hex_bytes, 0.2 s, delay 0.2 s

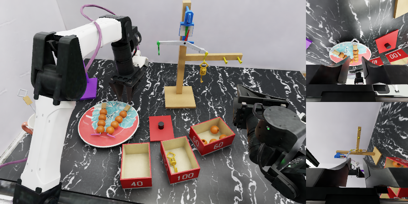R 233 354 400, 28 1 96, 9 100 -4, 42. L -109 465 532, 8 100 -1, 89 -7 -44, 41. Camera 552, -1 68 73, 100 2 0

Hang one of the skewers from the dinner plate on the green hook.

80080080080080080088780181387C80080080089A
